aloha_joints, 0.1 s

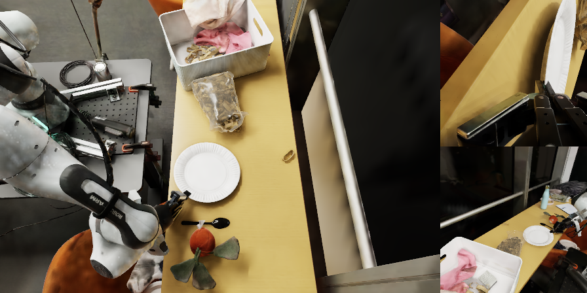R joints -63 53 15 -101 52 118 -56, 504 -294 30, 49 70 -51, 29 42 86, 4. Camera 618 -590 956, 0 46 -89, 100 0 0
[-1.095, 0.918, 0.256, -1.756, 0.901, 2.051, -0.978, 0.04]

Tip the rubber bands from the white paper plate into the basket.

[-1.091, 0.910, 0.249, -1.765, 0.900, 2.070, -0.979, 0.00]
